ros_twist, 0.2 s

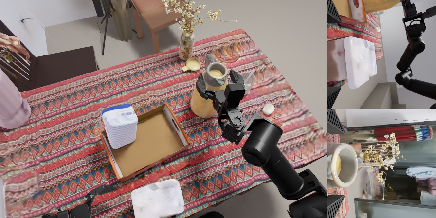R 609 -327 254, 96 -24 -18, -24 -97 0, 108. L 303 138 102, -10 -98 -18, -98 12 -13, 108. Camera 222 31 925, 41 -16 -90, -37 -93 0

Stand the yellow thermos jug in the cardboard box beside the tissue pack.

right_twist: {linear: {x: 0.000, y: -0.002, z: 0.000}, angular: {x: 0.00, y: 0.00, z: 0.00}}
right_gripper: {position: 0.107}
left_twist: {linear: {x: -0.010, y: -0.011, z: -0.037}, angular: {x: -0.13, y: 0.43, z: -0.15}}
left_gripper: {position: 0.108}
